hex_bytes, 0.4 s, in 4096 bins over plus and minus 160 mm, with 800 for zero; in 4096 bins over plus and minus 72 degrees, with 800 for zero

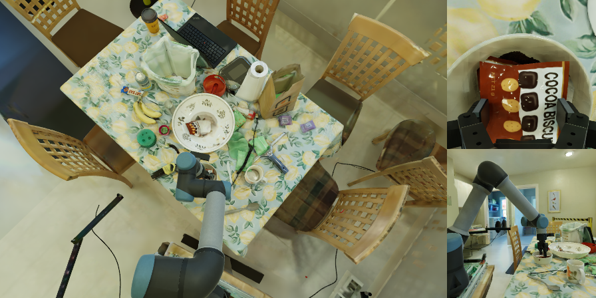R -98 1325 183, 19 98 -9, 95 -20 -25, 61. Camera 1387, 0 97 24, 100 0 0

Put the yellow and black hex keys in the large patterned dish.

7F98107BA8018018091E0
